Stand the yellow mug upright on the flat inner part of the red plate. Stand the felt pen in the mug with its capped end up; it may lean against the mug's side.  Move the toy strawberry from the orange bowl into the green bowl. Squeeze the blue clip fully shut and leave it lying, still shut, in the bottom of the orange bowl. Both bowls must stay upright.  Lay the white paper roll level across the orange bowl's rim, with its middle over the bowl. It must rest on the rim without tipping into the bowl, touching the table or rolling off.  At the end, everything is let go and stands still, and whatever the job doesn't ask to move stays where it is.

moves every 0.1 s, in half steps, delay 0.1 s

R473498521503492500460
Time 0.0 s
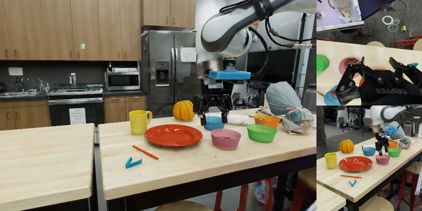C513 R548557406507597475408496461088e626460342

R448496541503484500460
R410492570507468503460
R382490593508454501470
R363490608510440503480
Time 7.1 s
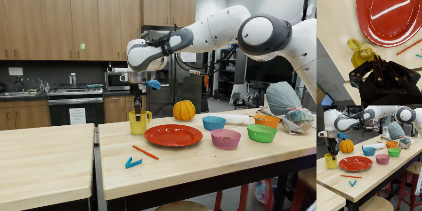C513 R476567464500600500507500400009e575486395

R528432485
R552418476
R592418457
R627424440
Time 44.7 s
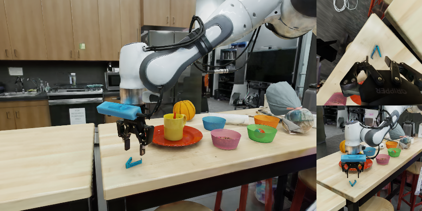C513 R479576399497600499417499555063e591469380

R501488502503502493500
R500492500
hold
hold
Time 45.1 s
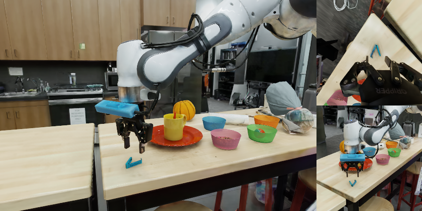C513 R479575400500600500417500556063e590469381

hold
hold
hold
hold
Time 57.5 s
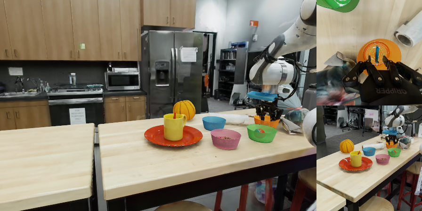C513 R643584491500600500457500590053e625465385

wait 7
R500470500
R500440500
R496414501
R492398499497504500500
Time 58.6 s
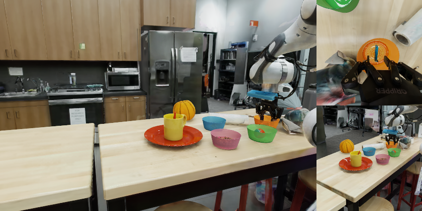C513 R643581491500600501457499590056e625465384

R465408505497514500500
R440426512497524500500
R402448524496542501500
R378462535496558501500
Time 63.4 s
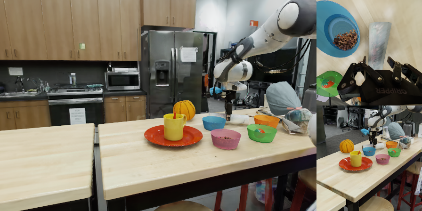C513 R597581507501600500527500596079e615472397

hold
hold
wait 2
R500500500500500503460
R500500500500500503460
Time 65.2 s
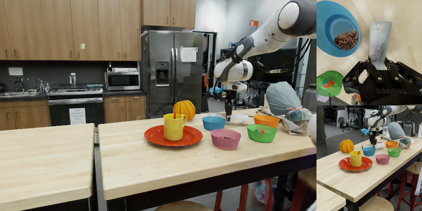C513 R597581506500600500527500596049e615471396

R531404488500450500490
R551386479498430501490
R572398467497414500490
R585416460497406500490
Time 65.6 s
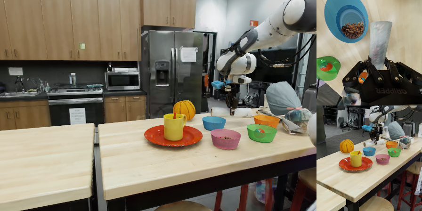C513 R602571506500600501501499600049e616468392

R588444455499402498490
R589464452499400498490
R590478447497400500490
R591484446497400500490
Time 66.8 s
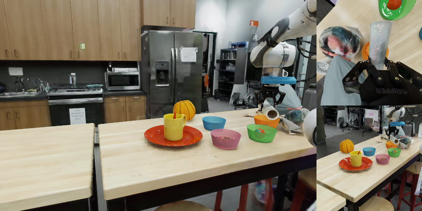C513 R641565490499600498405500530049e623462377

R497490500
R498490501
R497492500
R497494500
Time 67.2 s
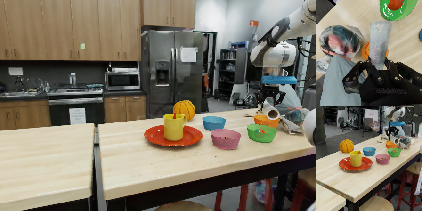C513 R641564490499600499404500529049e623462376

hold
hold
hold
R504502502
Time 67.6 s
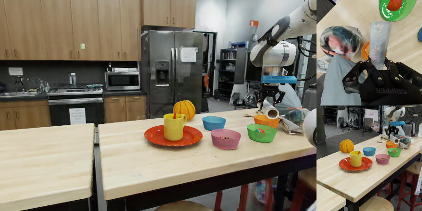C513 R641563489500600500404500528049e623462375

R504502502
R504502502
R504502502
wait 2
R501516502
R501530502
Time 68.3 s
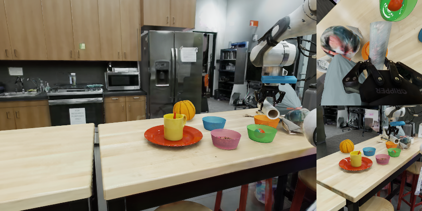C513 R641564489500600500404500528049e623462376

R500536500
R501538502
R501526502
R501516504
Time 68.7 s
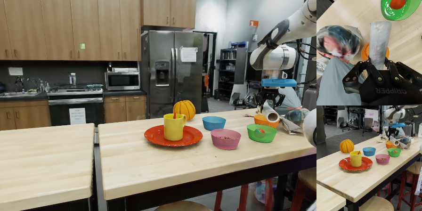C513 R641568489500600500404500528049e623462376

R501508504
R501504504
R501502504
R501504504
R501504504
R500502503
hold
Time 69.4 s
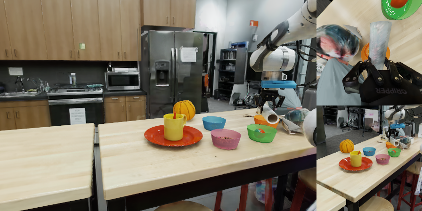C513 R641569489500600500404500528049e623462377

hold
hold
R500500503500500500520
R501500502500500500520
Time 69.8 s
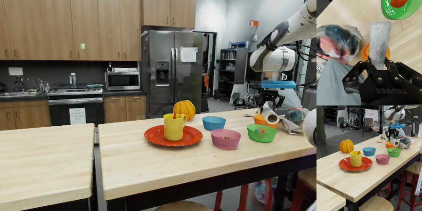C513 R641569489500600500404500528049e623462377

R501500502500500500520
R501500502500500500513
hold
hold
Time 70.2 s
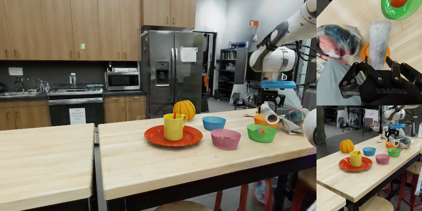C513 R641569489500600500404500528069e623462377

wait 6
R500474500
R500448500
R499416498
R499392491
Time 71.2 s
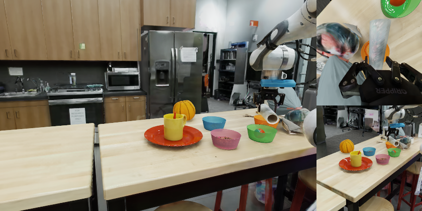C513 R641566491500600501404500528069e623462377

R498386487
R497392482
R497428482
R497460482
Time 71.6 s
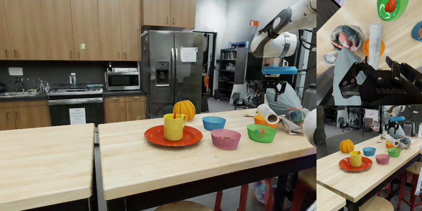C513 R641551491500600501404500528069e623461374

R496486483
R496496483
R497496485
R496496488
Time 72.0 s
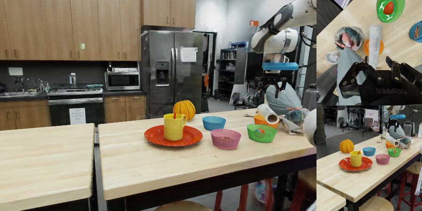C513 R641548491500600501404500528069e623461373

R499494491
R498494494
R499494496
hold
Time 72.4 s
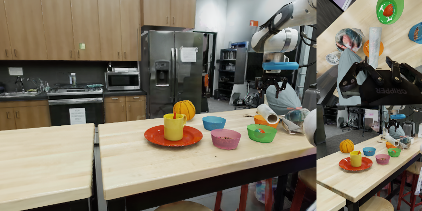C513 R641548490500600499404500528069e623461372

hold
hold
hold
hold
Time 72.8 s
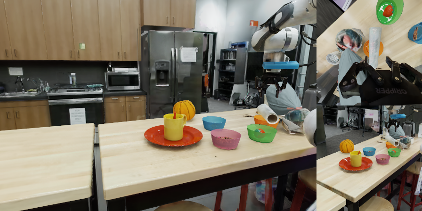C513 R641547489500600500404500528069e622461372

hold
hold
hold
hold
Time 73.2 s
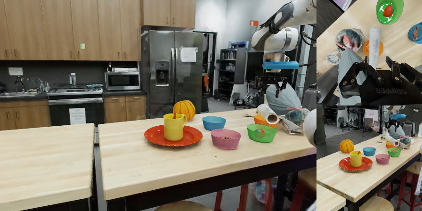C513 R641547489500600500404500528069e622461372

hold
hold
hold
hold
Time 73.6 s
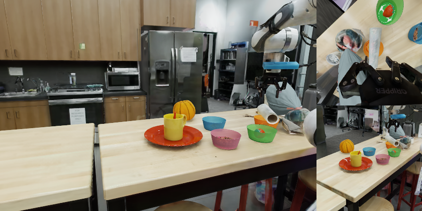C513 R641548489500600499404500528069e622461372

hold
hold
hold
hold
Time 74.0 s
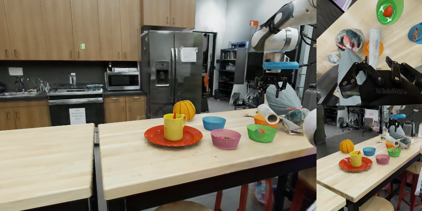C513 R641548489500600499404500528069e622461372

done
